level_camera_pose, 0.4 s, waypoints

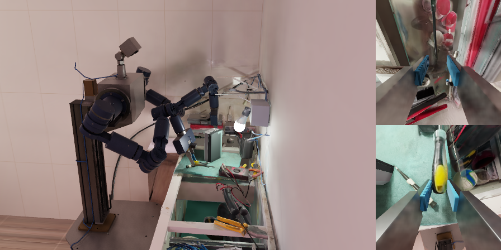R 30 785 1595, 38 92 -9, -36 6 -93, 24. L 180 769 2032, 10 96 27, 11 -28 95, 31. Camera 845, 0 34 94, 100 0 0
R507696649538592491464506407024 L545692758510596527511472595031

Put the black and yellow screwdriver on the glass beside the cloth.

R494692670525595521476527407000 L544693758509596527511472595031
